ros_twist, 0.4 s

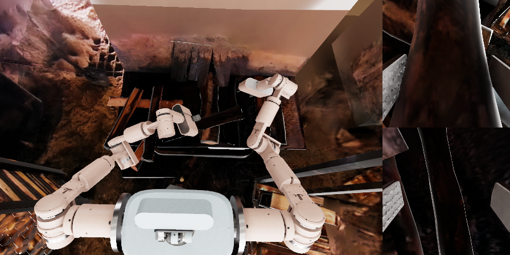R 666 -337 163, 32 16 -93, -22 -95 -24, 82. L 441 -60 210, 17 -44 -88, -92 -38 1, 74. Camera 76 -30 1238, 32 0 -95, 2 -100 1

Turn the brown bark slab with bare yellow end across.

right_twist: {linear: {x: -0.028, y: -0.180, z: -0.115}, angular: {x: -0.27, y: -0.02, z: 0.27}}
right_gripper: {position: 0.082}
left_twist: {linear: {x: 0.000, y: 0.000, z: 0.000}, angular: {x: 0.00, y: 0.00, z: 0.00}}
left_gripper: {position: 0.033}
